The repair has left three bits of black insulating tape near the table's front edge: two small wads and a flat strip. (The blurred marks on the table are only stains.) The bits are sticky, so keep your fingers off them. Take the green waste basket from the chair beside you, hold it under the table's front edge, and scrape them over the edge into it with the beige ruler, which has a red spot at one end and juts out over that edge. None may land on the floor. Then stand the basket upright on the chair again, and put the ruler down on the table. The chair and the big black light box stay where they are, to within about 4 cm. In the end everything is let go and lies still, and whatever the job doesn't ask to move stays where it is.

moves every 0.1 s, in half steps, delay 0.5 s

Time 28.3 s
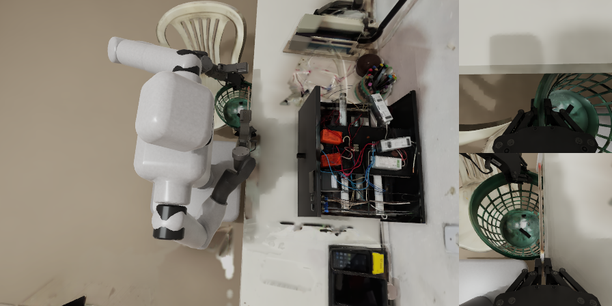C577 R524791352513569571599488493004e478768239 L526814408573568501494509401010e410725396

hold
R503484486500500498497 L492500506
R507468474500500494497 L484500513
R530470435505502474497 L469502523
R547480402510502456497 L459502529
R548494380510508454497 L447504540
R542492376510512454497 L442502546e483484471
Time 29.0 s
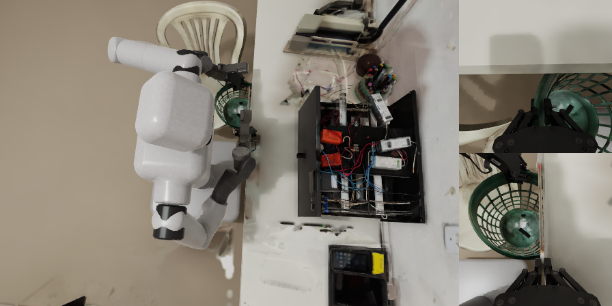C577 R524790350513570570599488493004e476767235 L525814408573568501493509401010e410724395

R531494373506518456496 L438504550e483490465
R523496369504522456496e391416416 L438502552
R507498368499526460497e397406432 L438502550
R495504366495532464497 L436502550
R477504373491534466497 L436502548e491504468
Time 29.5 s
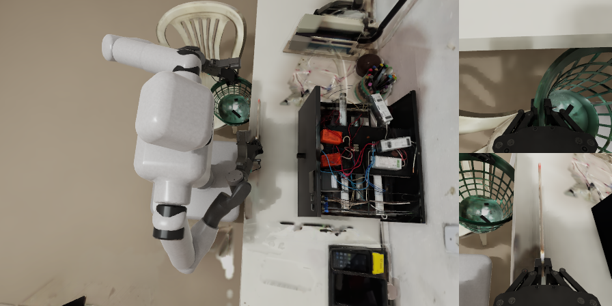C577 R536784327540553575588454486004e462758216 L515814415574568500492508401010e407719394

R466510375487536470497 L438502548e493514464
R456514382481538475497 L450500544
R452520382477540479497 L459500539
R446524388475538481497e442458514 L467502527
R444526388471536481497e437472528 L475504521e501518484
